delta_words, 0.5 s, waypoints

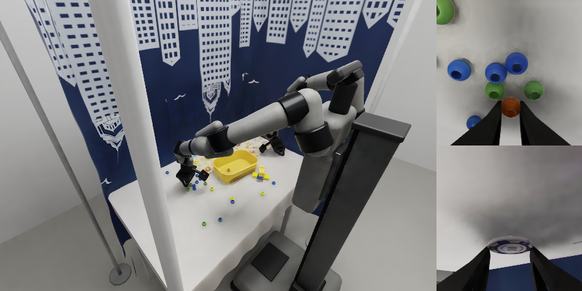R 392 758 1081, 51 86 2, -3 0 100, 39. L -159 748 792, -9 100 3, -32 0 -95, 18. Camera 772, 0 55 84, 100 0 0

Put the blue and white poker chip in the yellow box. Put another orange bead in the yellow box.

R left 1 tipaway 0 close 9 L right 62 up 60 away 26 tipnear 4 cw 6 close 14
